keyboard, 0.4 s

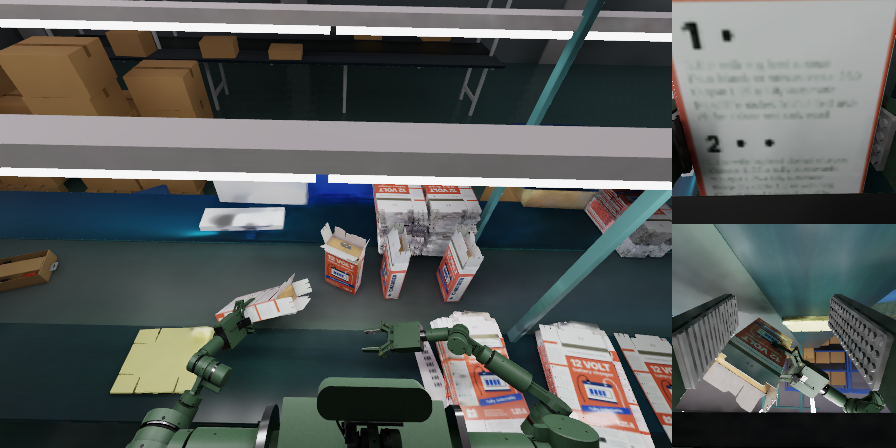R 130 1142 482, -85 51 13, -15 0 -99, 63. L -305 1125 603, 28 53 80, 34 72 -60, 68. Camera 1292, 1 72 69, 100 -1 0

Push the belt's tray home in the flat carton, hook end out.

R> z2 L> a22 r18 w86 k20 q10 l13 x11
